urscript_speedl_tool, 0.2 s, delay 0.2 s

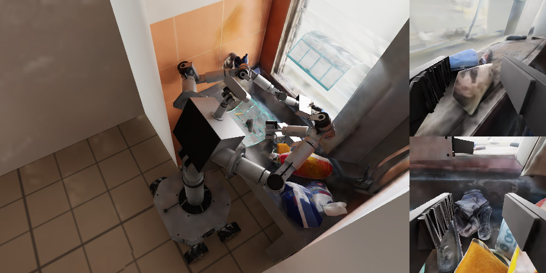R 550 1256 850, 73 53 44, 52 0 -86, 58. L 732 1277 1017, 93 30 -23, -22 -7 -97, 57. Camera 1440, 0 84 55, 100 0 0

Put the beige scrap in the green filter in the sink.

speedl(in_tool([0.000, 0.000, 0.000, 0.00, 0.00, 0.00]), a=5) # right
rq_move(51) # right
speedl(in_tool([0.008, -0.007, 0.001, 0.00, 0.06, 0.04]), a=5) # left
rq_move(72) # left
